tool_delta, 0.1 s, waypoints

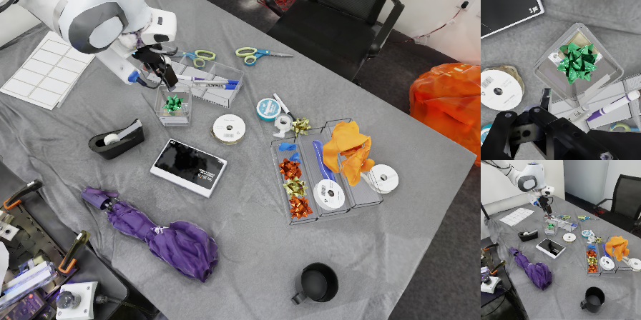R -214 652 576, 7 99 10, -70 -2 71, 88. Camera 831, 0 89 45, 100 0 0

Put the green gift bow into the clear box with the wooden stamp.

R503495494503502500499
